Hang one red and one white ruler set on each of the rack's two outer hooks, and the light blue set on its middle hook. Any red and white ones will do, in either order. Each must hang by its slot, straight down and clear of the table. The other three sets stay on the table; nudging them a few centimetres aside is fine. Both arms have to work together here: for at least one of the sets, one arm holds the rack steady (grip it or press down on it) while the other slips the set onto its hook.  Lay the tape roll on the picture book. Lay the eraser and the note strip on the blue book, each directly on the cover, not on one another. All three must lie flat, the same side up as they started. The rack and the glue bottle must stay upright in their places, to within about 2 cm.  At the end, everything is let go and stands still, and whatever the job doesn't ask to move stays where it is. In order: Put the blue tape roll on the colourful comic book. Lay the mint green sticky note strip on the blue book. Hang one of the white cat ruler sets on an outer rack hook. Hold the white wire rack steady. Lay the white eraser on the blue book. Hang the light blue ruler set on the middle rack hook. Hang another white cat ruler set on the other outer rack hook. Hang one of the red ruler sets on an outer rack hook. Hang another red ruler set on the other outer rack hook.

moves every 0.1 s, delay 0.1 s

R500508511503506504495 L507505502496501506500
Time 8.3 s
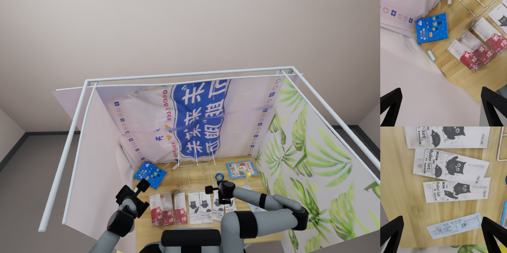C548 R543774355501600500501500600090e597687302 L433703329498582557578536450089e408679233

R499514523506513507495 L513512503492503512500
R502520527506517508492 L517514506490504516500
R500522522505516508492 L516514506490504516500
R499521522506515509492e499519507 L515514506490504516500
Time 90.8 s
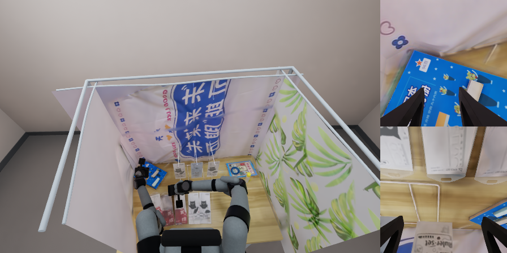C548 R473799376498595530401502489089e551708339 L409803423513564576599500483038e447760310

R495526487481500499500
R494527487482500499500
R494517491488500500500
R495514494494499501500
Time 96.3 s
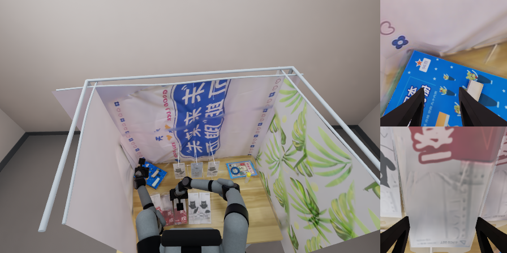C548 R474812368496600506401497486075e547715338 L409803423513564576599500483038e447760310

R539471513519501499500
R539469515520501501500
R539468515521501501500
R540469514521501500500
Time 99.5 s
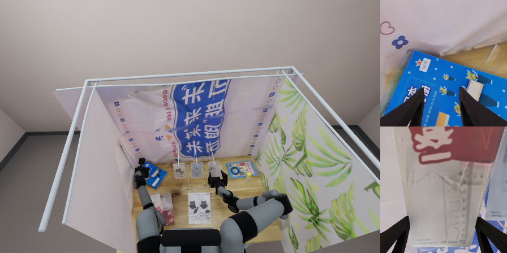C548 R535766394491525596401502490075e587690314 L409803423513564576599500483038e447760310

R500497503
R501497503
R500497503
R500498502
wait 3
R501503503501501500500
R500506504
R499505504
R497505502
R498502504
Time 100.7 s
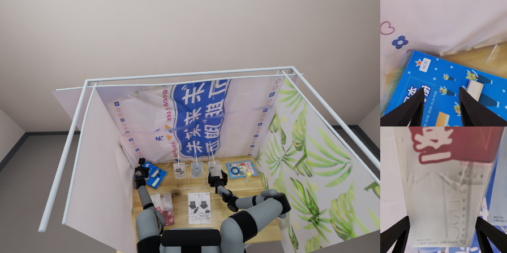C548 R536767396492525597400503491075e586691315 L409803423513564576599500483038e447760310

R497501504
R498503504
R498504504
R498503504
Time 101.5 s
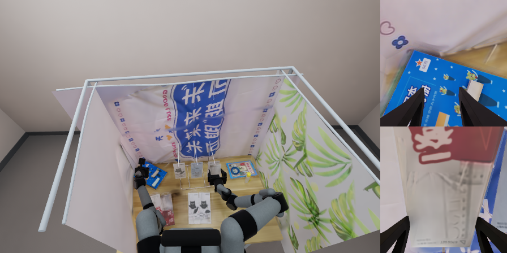C548 R535768399492524597400503491075e585693317 L409803423513564576599500483038e447760310

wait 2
R499503502500499501500
R499505504
R500506506
R499506506500499501500
R499504506
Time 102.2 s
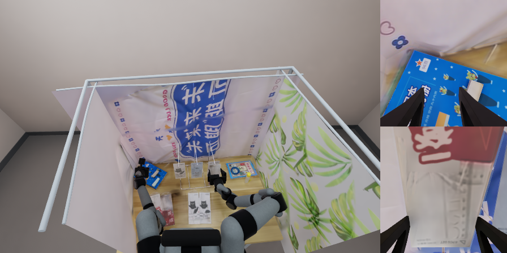C548 R535770401491524597400502490075e584695318 L409803423513564576599500483038e447760310

R499502505
R499501502
R499501501
R500501500499499500516
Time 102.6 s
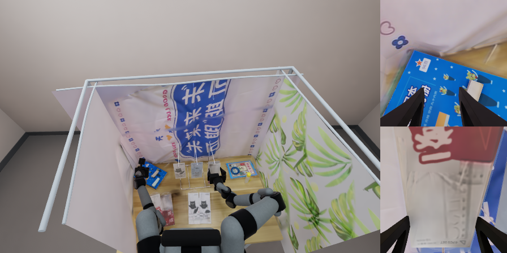C548 R535771403491524597401501490075e584696319 L409803423513564576599500483038e447760310

R500501500499499500516
R501500500500500500511
hold
hold
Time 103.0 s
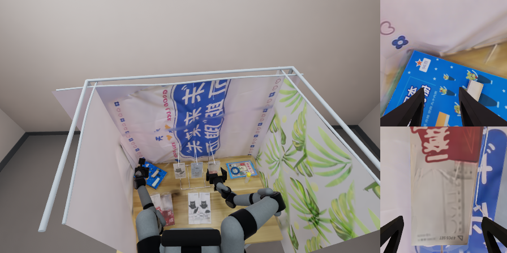C548 R534771402490524596401501489089e584696319 L409803423513564576599500483038e447760310

hold
hold
hold
hold
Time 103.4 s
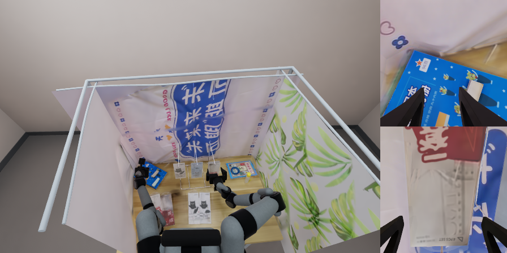C548 R534771402490524596401501489089e584695319 L409803423513564576599500483038e447760310

R499498485499500500500
R498496470498500500500
R496497463496499500500
R488503476492500498500
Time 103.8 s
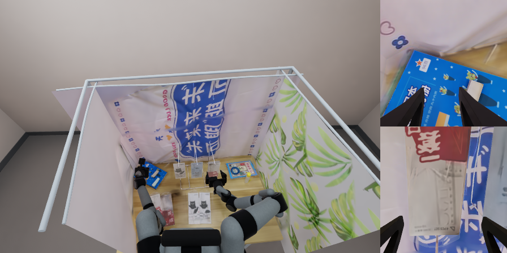C548 R533771395489527596401501488089e585694317 L409803423513564576599500483038e447760310

R476509486488500497500
R474510491489499499500
R469512492489498500500
R469515492487499498500
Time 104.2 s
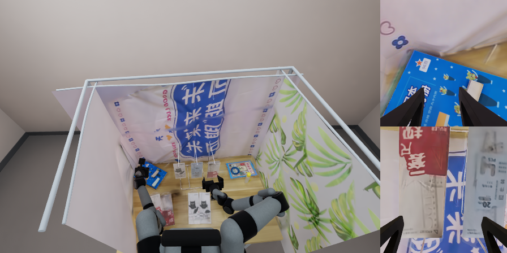C548 R527775389490541591401502489089e584691317 L409803423513564576599500483038e447760310

R469511493489498499500
R468511492488498499500
R468516491485498498500
R469511492488498499500
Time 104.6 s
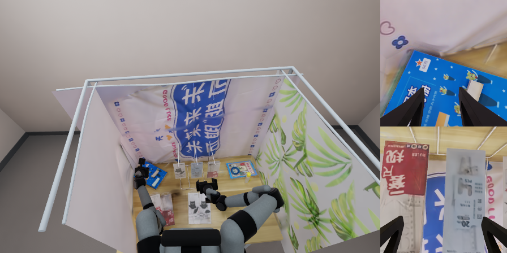C548 R517781386491557582401503488089e581692321 L409803423513564576599500483038e447760310

R468510492489498499500
R469516490486499498500
R471513492488498499500
R472513493488498499500
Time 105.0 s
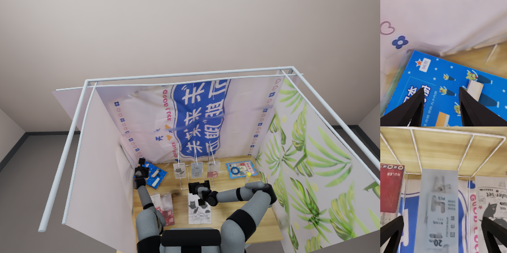C548 R504785384491570571401502485089e575694327 L409803423513564576599500483038e447760310

R472518489485499498500
R474514491488499498500
R470513490489498499500
R471518489486498498500
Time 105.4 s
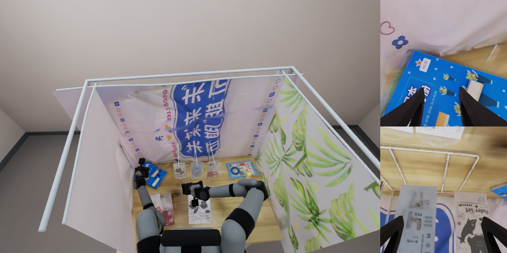C548 R495790381492581558401501484089e569697332 L409803423513564576599500483038e447760310

R474515491488498498500
R471513491488498499500
R470517489485499498500
R473514490488499498500
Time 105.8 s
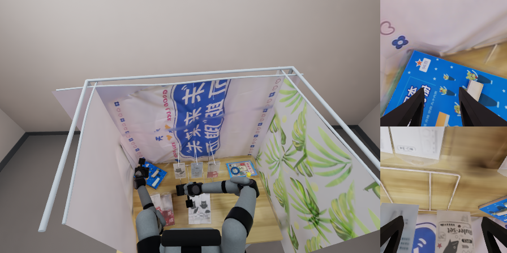C548 R485796378493590542402501482089e561702336 L409803423513564576599500483038e447760310

R469513488488498499500
R469517487485498498500
R472514491488499499500
R469513488488498499500
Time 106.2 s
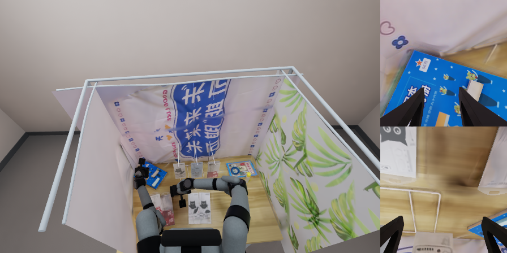C548 R475802376496597526402500481089e550708339 L409803423513564576599500483038e447760310

R468517487486498498500
R475511491490499499500
R476512489492498500500
R478514490492498500500
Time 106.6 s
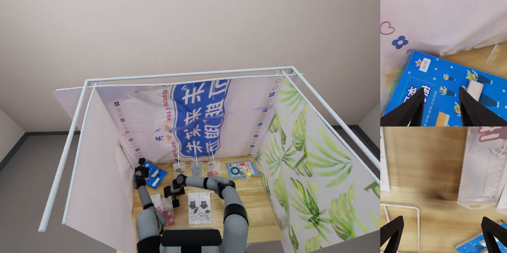C548 R465807373497599511402499480089e538714340 L409803423513564576599500483038e447760310

R482515493493499499500
R483512492496498500500
R488512494
R492512495
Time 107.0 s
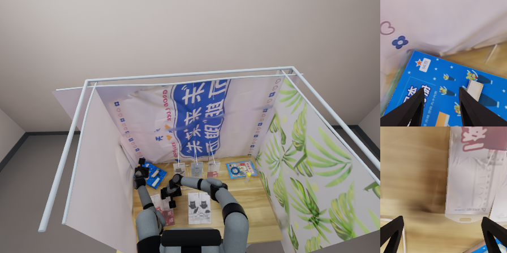C548 R460813371499600504402500479089e530718340 L409803423513564576599500483038e447760310

R494510496
R493508497
R493506497
R494505497
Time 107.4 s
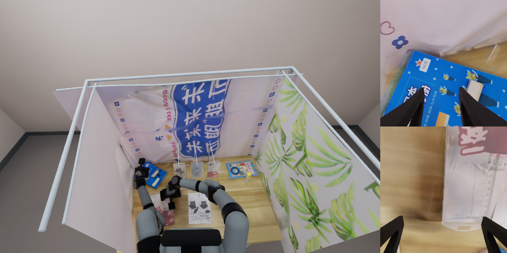C548 R458817370499600504402500479089e527720339 L409803423513564576599500483038e447760310

R495504497
R495505497
R495505497499499501500
R496503497
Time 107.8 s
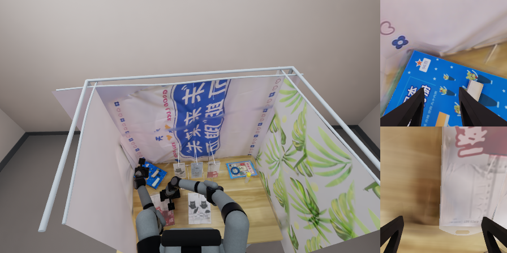C548 R457819370499600504402500479089e525721338 L409803423513564576599500483038e447760310

R496500498
R497499498
R497499499
R497500499
R497500498
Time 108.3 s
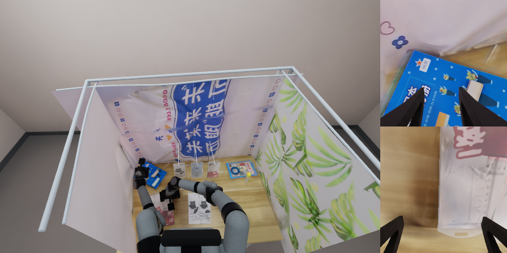C548 R457819370499600503402499479089e525721338 L409803423513564576599500483038e447760310

R498500498
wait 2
R504506500499501500500
R508511502
R512514503
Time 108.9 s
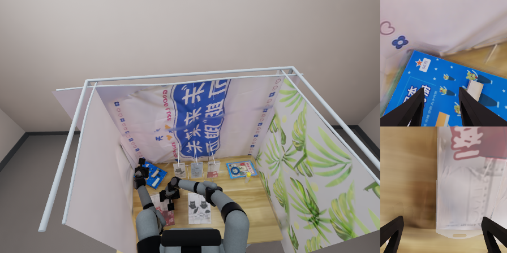C548 R457820370498600502402498479089e524722338 L409803423513564576599500483038e447760310

R512514503500501499500
R507510501
R503507501
R498503500
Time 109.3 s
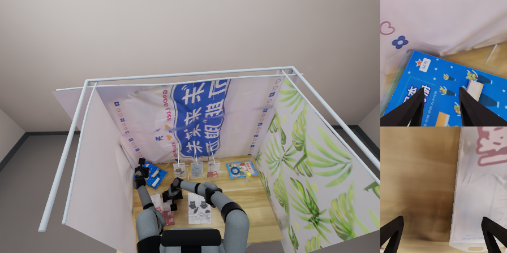C548 R461825371499600502402499480089e524724337 L409803423513564576599500483038e447760310

R498503500
R500503500
R502503500
R502503500500501499495
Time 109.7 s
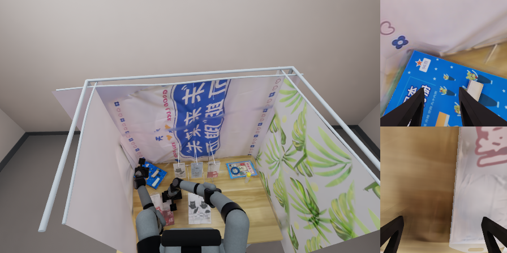C548 R460826371498600502402499480089e523724337 L409803423513564576599500483038e447760310

R502503500500501499495
R503503500500501499492
R504502500500500499492
R503502500500500500492
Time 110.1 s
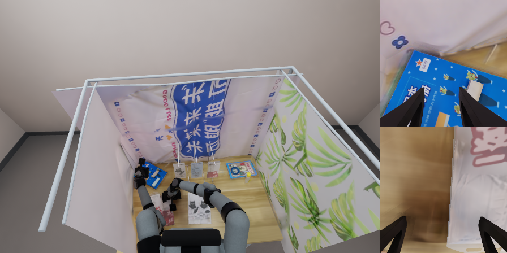C548 R459826370498600502402498480080e522724337 L409803423513564576599500483038e447760310

R501500501500500500492
R502500501500500500492
R502501501500500499492
R501501501500500500492
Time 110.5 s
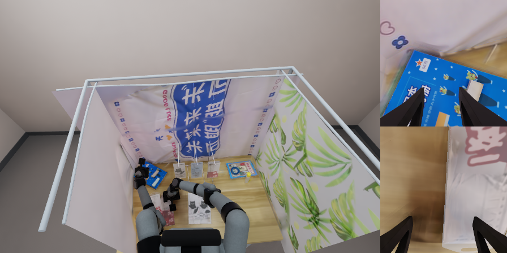C548 R459826370497600502402498480068e522724336 L409803423513564576599500483038e447760310

R502501500500500500492
R502501500500500500492
R502500500500501500492
R501500500500501500492
